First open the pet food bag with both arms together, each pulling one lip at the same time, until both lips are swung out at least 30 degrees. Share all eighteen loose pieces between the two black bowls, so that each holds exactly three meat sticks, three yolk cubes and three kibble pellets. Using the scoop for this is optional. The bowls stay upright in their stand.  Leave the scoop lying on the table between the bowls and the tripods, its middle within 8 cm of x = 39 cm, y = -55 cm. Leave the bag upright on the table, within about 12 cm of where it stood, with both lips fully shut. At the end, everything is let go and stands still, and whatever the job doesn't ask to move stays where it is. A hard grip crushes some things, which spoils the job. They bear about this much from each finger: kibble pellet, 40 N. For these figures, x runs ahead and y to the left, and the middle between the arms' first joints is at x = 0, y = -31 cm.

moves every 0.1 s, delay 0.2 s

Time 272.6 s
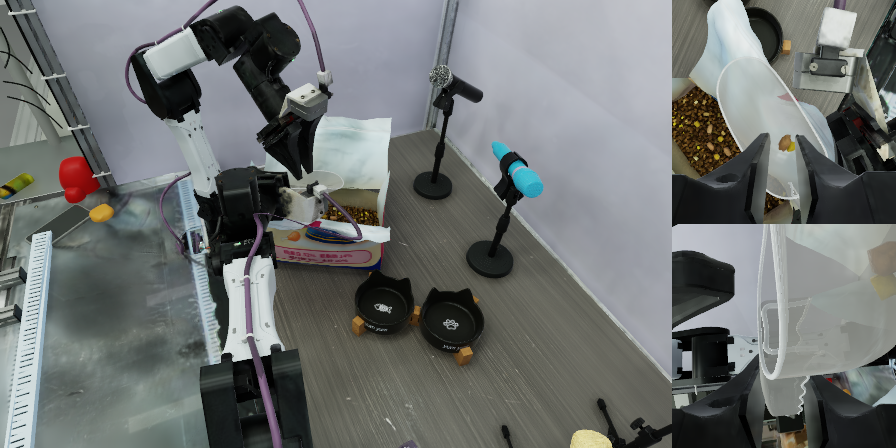C546 R463631407514518597512597480027 L487622396553569451433499426017

hold
L500492514
L500487527499499499500
L500485532
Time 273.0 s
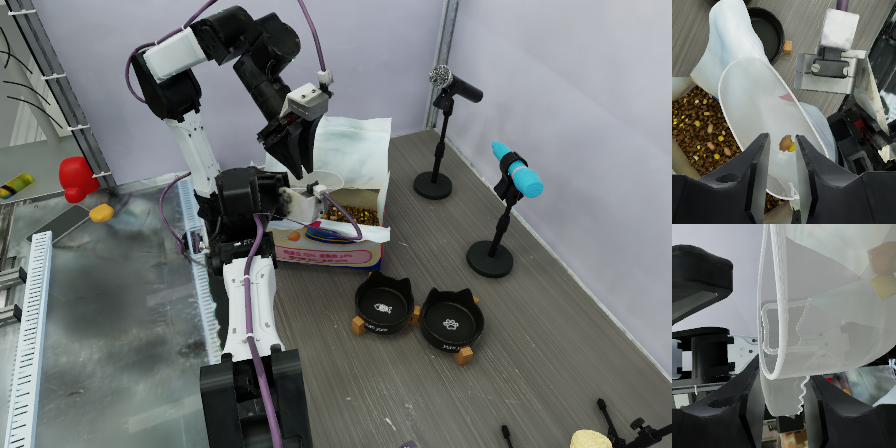C546 R463631407514518597512597480027 L487622396554569451434499425017

L499492538
L494499539499505499500
L492503541499506499500
L490511539498507499500
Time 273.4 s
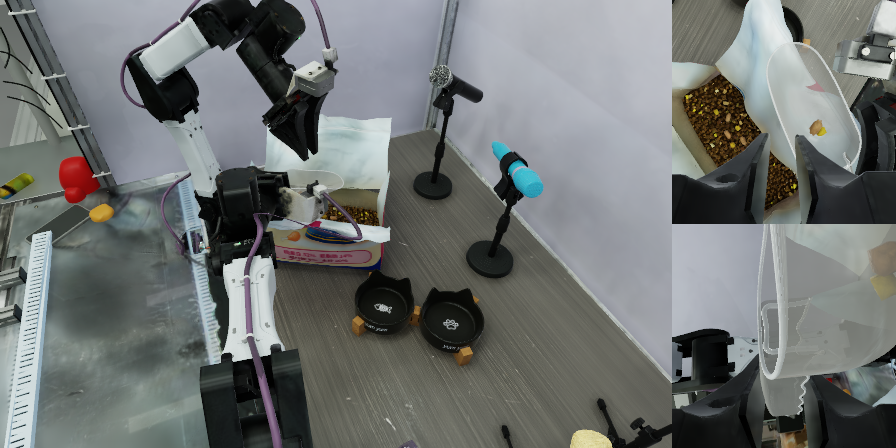C546 R463631407514518597512597480027 L490618406557568454439498421017

L488521534499509500500
L489528528499509501500
L489535521502509504500
L489539514504509507500
